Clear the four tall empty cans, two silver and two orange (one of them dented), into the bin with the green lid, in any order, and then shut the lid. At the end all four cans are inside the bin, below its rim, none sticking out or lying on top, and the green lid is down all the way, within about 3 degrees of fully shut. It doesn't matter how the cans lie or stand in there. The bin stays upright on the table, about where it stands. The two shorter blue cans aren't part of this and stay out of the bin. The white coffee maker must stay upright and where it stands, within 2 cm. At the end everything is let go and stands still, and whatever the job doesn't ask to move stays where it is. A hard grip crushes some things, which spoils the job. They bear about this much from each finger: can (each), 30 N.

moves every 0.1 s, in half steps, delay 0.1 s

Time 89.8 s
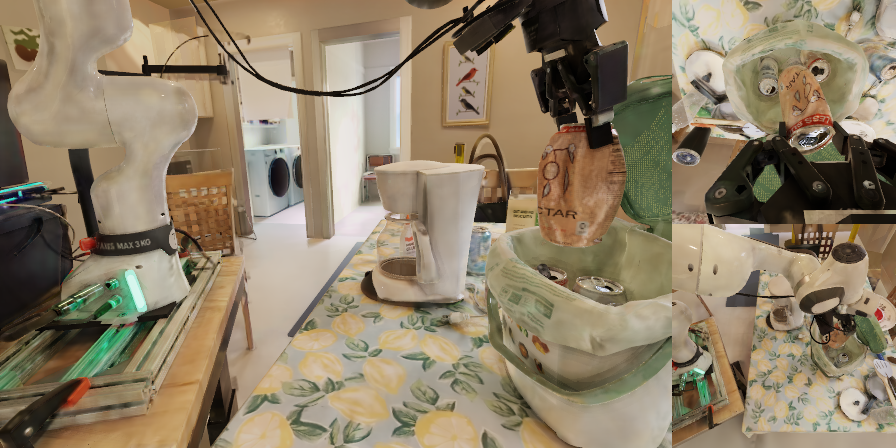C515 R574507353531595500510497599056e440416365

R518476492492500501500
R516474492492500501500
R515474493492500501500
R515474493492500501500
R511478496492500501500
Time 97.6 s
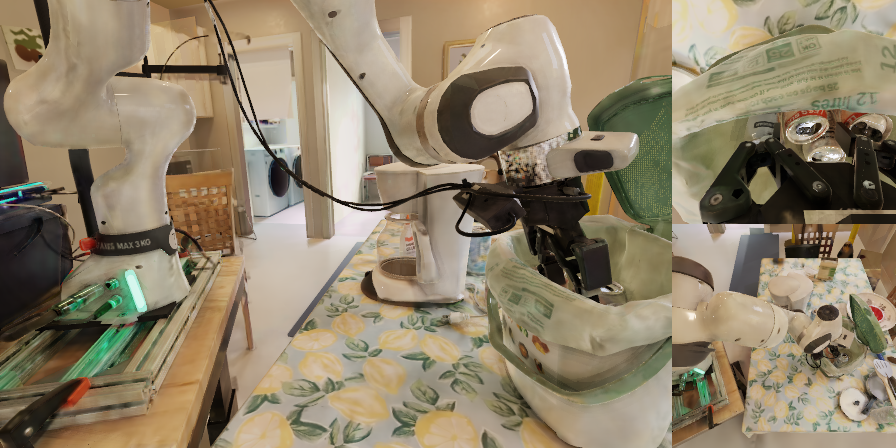C515 R576557351531595498506501600067e457435352

R489398506
R477372508
R466358507503498508500
R462358506501488510521
R460362507497478511521e430444519
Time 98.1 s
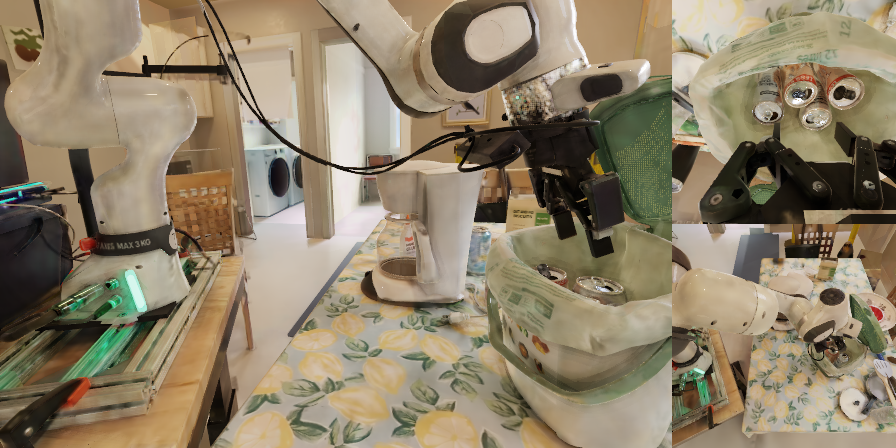C515 R577536351533594497508501600069e450427355

R463382508496466514518e442462511
R469400508494456515508
R475416508494450515500
R484422508494446515500
R488426508496446514500
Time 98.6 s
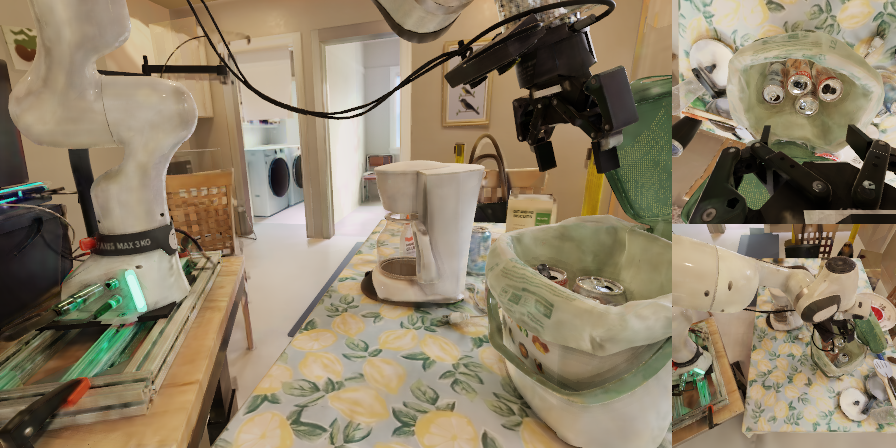C515 R572515352528596495487508599088e441419360

R492426507496446512500
R492426507496446512500
R492426507495444510500
R492426507494444508500
R492428507494444508500
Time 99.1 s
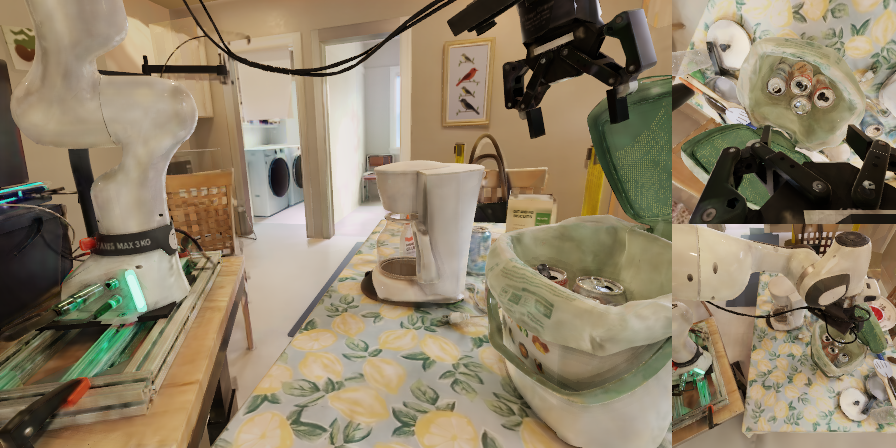C515 R571504352523597494457515589088e439417361

R493428504492444507500e488504483
R495428504492444507500e489506480
R504428501491444505500
R514432497492444503500
R530442496492444503500
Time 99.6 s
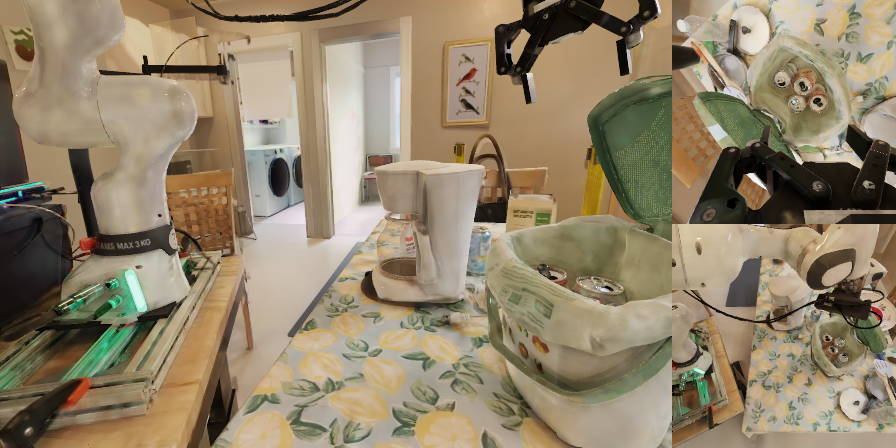C515 R570492353522597491431522569088e437417361

R543452496494444502500
R558464498494442502500
R569476498496442499500
R577486496497444499500
R575492492500448500500
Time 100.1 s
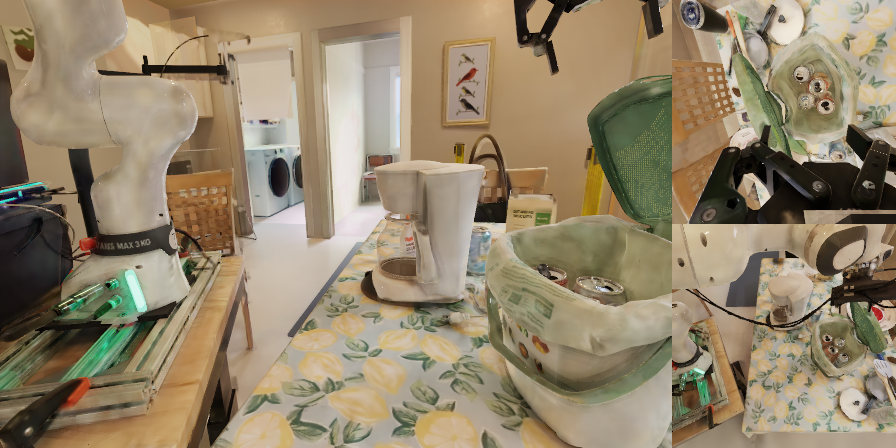C515 R578484353526596487414529541088e441419360

R563496492503458501500
R556496492504466501500
R548496493504472501500
R542494492504476501500
R535494492505478503500
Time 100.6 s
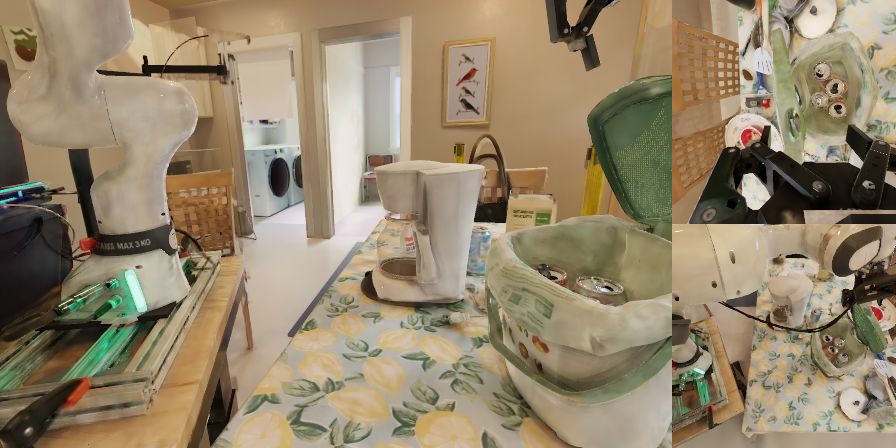C515 R588484352530595489408532521088e448425356

R531494492505482503500
R530496490505482503500
R528498491505484503500
R528498491505484503500
R522498491505486503500
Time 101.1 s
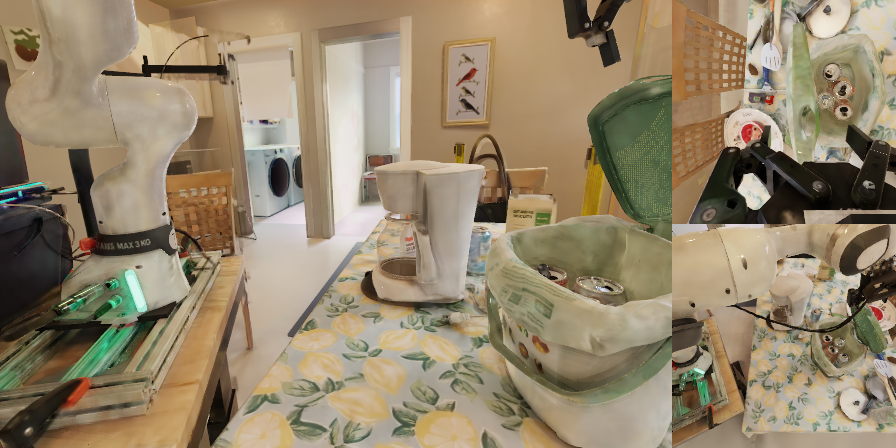C515 R592483352531594489406533514088e452428355

R516500492505488503500
R512500492507492502500
R508500491507492502500
R507500489507494502500
R506500492505494503500
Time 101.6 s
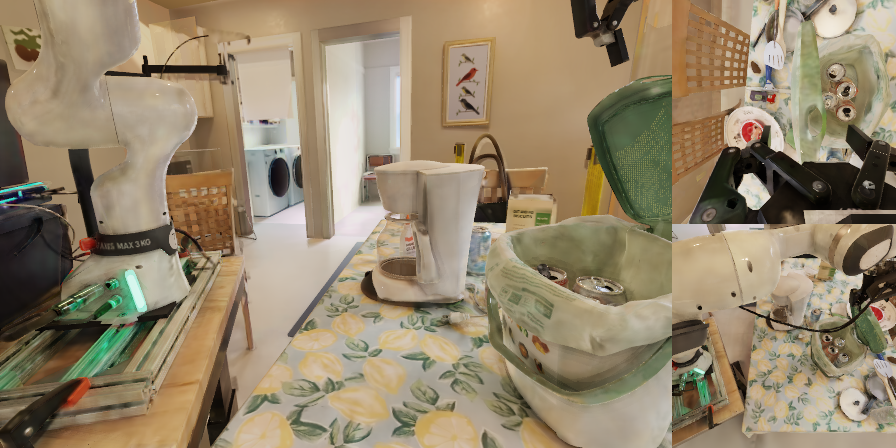C515 R594483352532594490406533511088e453430355

R506500494505494503500
R504500499505496503500
R503498503
R502496506
R500496506
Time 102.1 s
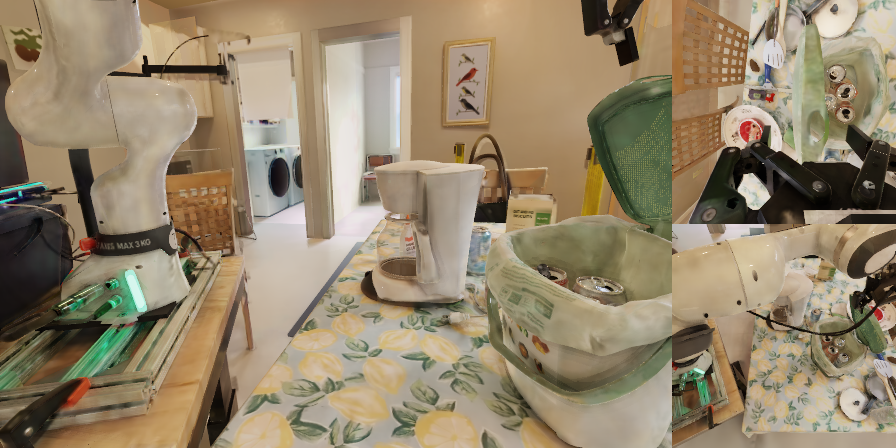C515 R595484350531595492406531509088e455432354

R497496505
R496498501
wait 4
R497514499
R499526498
R501548497
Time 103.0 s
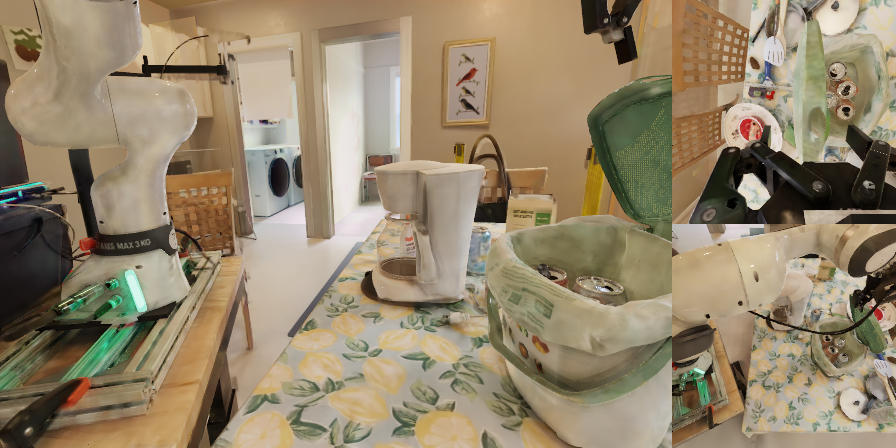C515 R595483351531595493405531509088e455432354

R505564496
R507576496
R509580495
R491568499498502488500
R473556501496504482500
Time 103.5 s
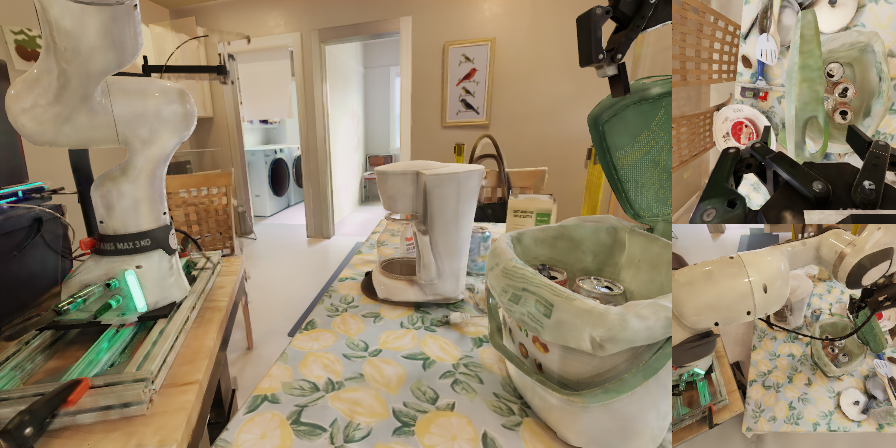C515 R595494351529596494405529508088e455434352

R452544501495506478500
R433536501492506477500
R422534505491506478500
R416538507491506478500
R416548509489506478500e414442514
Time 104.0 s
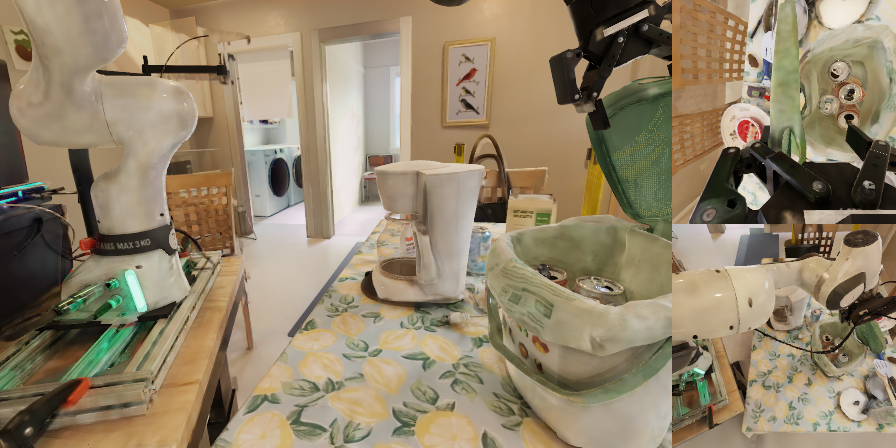C515 R589501351541591494409541508088e445430347

R416554509491508480500e425448521
R421560509493506479500
R425562510495506478500
R430564511495506478500
R434566509496506480500
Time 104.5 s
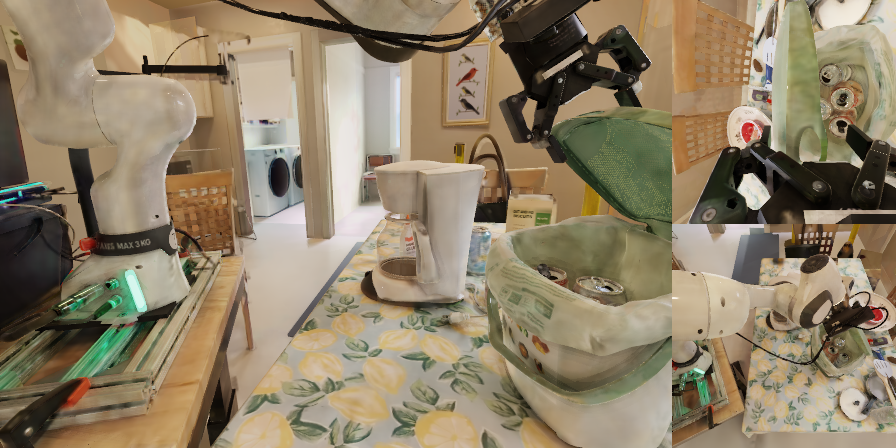C515 R578509352553584489416553507088e434423349

R437568506496506480500
R441566505496506480500
R447566505496506480500
R452564507498506482500
R454562509501506485500
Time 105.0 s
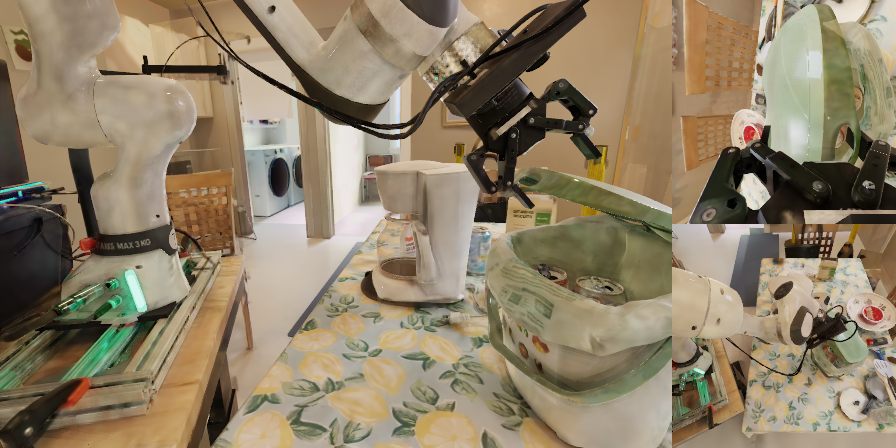C515 R570521353563576484424564505088e434419354

R457562510504504486500
R451562512508504493500e490516470
R444564510508504499500
R441548511513504519500
R446536516513502527500
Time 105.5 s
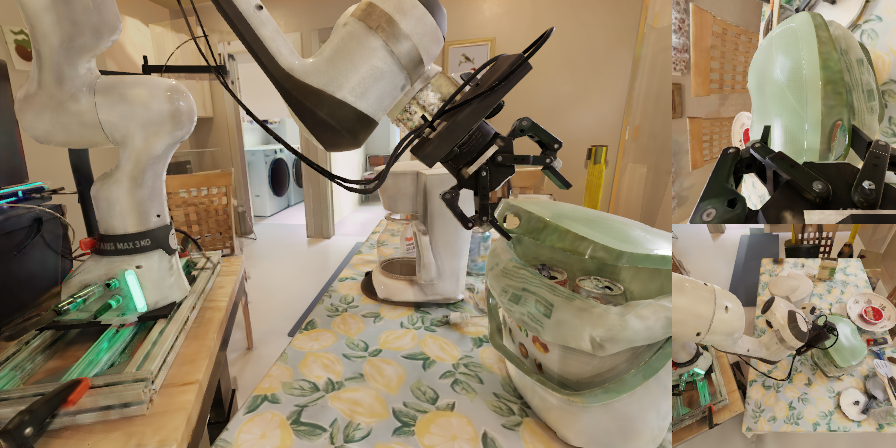C515 R564530353567572481428569504088e434420354

R456516513513500532500
R459500511508498531500
R456492508505496528500e477468544
R446488507507496534500e461472530
R428482505508496542500
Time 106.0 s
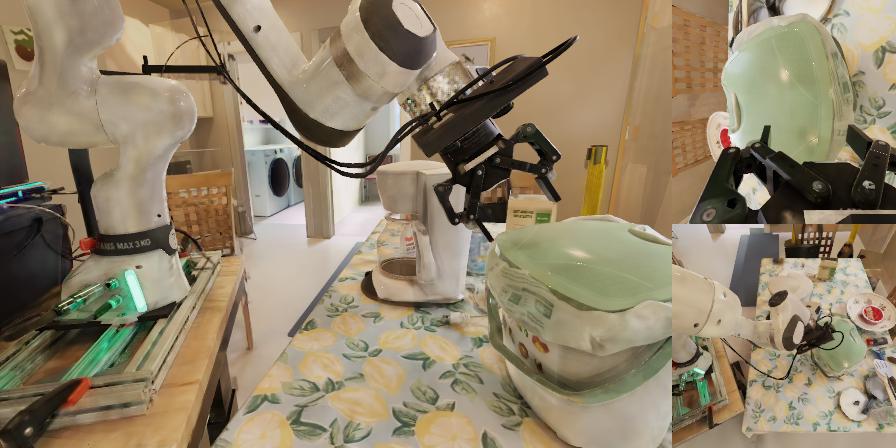C515 R560532355553584486417554509088e433417357

R413478504509496547500
R405466506507496534500
R402460509506496519500
R399462506503498509500
R398464504502500506500
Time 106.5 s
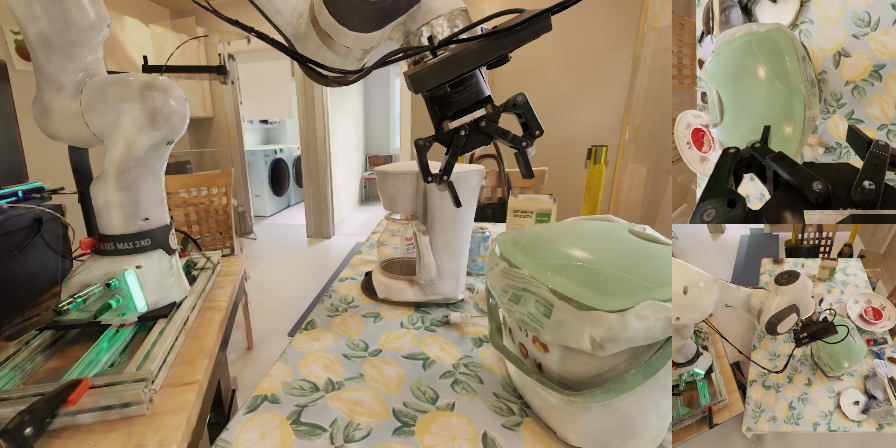C515 R548522356535593489407536508088e421413360

R422482507506500504500
R448494509507500502500
R467506509507498502500
R473512509505498503500
R478516509
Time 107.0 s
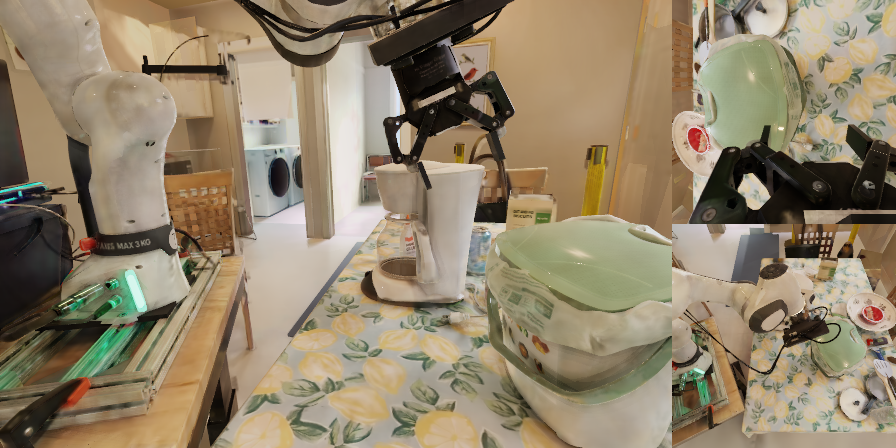C515 R540517356534593489407535509088e410412360

R479516507
R482514504
R488508502
R494502500
hold
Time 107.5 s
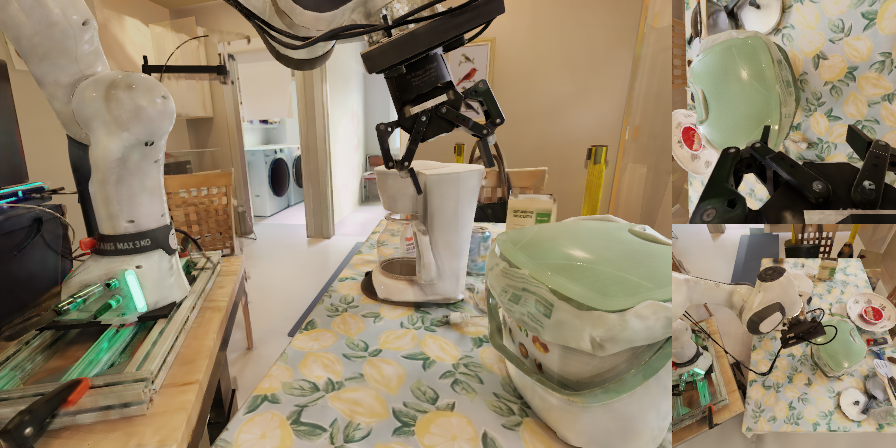C515 R537519357533594490406534509088e408412358

hold
hold
hold
hold
hold
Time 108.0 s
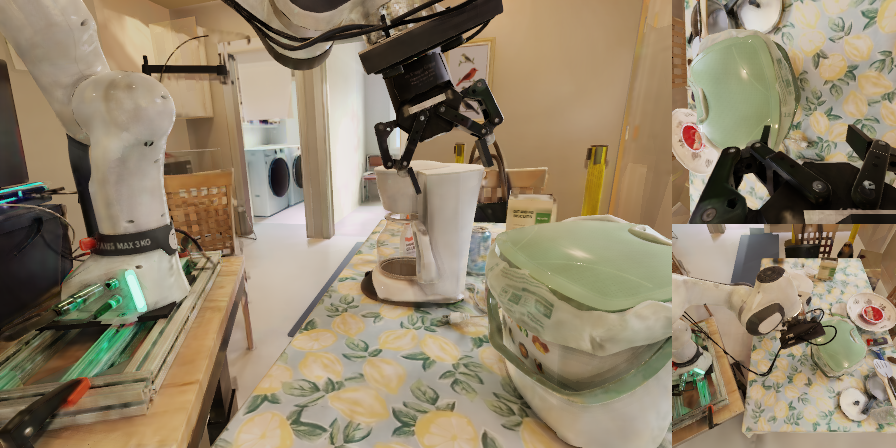C515 R537519357533594491406534509088e408413358

hold
hold
hold
hold
hold
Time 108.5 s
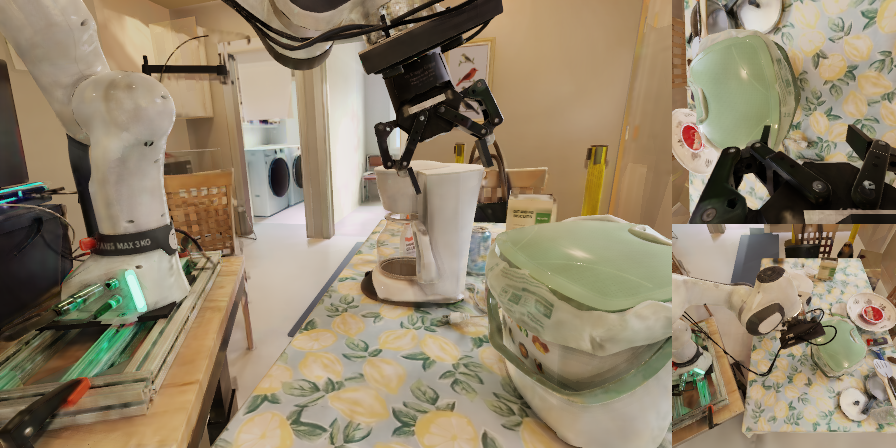C515 R537519357533594491406534509088e408413358

hold
hold
hold
hold
hold
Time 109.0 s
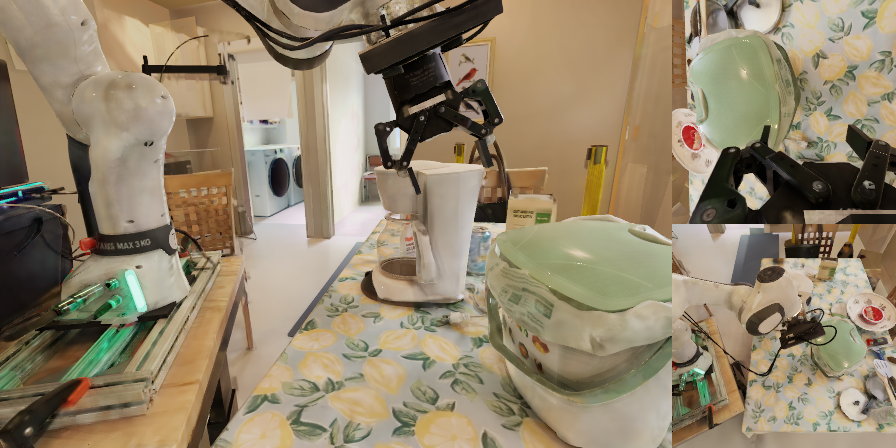C515 R537519357533594491406534509088e408412358

done
